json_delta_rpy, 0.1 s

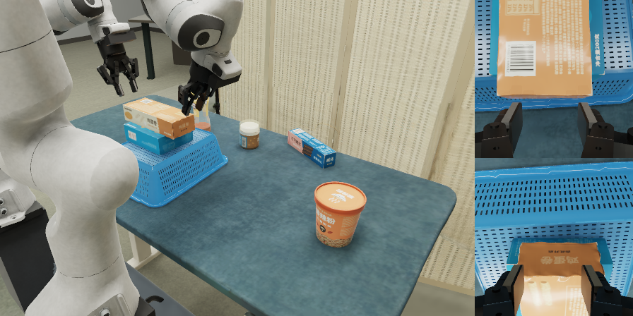R 441 -49 251, -3 41 -91, -100 -4 1, 42. L 415 234 248, 1 -38 -92, -100 -4 1, 42. Camera -188 -780 626, 65 58 -49, 67 -74 -1

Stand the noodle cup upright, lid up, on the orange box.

{"right": {"position": {"x": 2.7, "y": -15.9, "z": 3.6}, "grip": 0.58}, "left": {"position": {"x": 2.8, "y": -17.9, "z": 3.7}, "rotation": {"roll": 0.1, "pitch": 0.0, "yaw": 0.2}, "grip": 0.57}}
